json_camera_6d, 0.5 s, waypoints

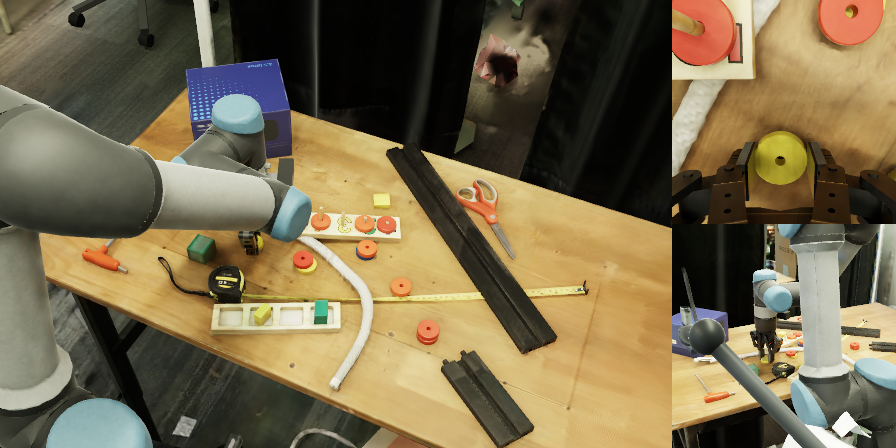R -149 26 1342, 0 67 74, -1 74 -67, 33. Camera 1033, 0 -68 -74
{"arm": {"position": [-0.149, 0.026, 1.342], "rotation": [1.000, 0.009, -0.008, -0.013, 0.740, -0.672], "gripper": 0.033}}

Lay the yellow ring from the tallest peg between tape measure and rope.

{"arm": {"position": [-0.152, 0.030, 1.343], "rotation": [1.000, 0.010, -0.004, -0.010, 0.736, -0.677], "gripper": 0.023}}
